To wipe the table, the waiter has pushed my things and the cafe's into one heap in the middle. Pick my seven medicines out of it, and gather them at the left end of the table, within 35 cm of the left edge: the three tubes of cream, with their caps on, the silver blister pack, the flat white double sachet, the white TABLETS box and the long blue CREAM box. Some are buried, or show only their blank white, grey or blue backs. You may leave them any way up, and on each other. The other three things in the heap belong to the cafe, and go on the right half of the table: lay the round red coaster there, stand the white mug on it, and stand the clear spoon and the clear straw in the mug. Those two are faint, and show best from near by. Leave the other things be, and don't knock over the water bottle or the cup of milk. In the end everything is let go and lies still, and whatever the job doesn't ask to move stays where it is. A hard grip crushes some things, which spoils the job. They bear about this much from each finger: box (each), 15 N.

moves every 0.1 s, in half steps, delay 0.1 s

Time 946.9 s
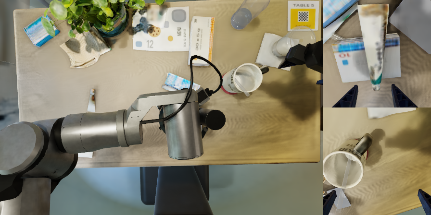C593 R584619265500600500592500461103e614536213 L504657237500600500555500416043e445578226

hold
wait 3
L499524496502498500500
L497548494
L491552491
L494542497
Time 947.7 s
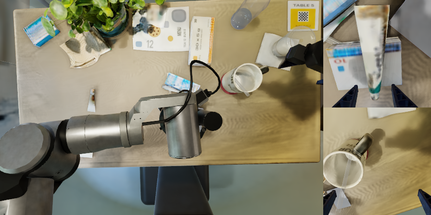C593 R584619265500600500592500461103e614536213 L504663237500600501555501417043e445580225

L496530499
L496522498
L498512498500500500494
L498504498500500500494
L498502500500500500488
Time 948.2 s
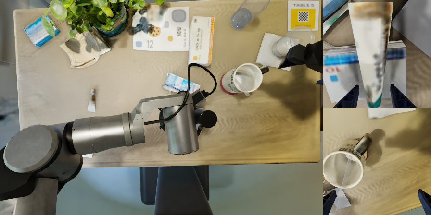C593 R584619265500600500592500461103e614536213 L504669237500600501555501417039e446582224

L498502500500500500488
L498502500500500500488
L496502499500500500488
L498500500500500500488
L498500500500502500489
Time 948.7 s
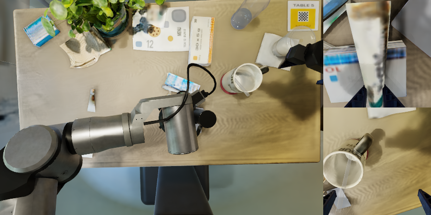C593 R584619265500600500592500461103e614536213 L504669237500600501555500417020e445583223

L500500500500502500494
L500500500500500500494
L500486500500500500494
L500474500500500500504
L502452502
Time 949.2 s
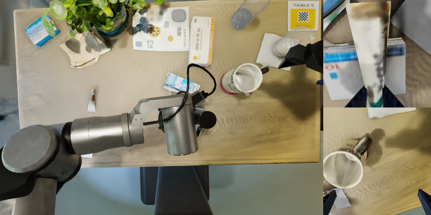C593 R584619265500600500592500461103e614536213 L503667236500600500555500416020e445582224

L502438502
L505460505
L506488503
L502498500
hold
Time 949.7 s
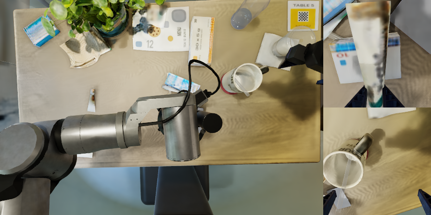C593 R584619265500600500592500461103e614536213 L504659237500600501555501416020e443578225

L471498502500492500500
L441498503500486500500
L453500502500490500500
L458500501500490498500
L441498503500486498500
L427500505500484500500
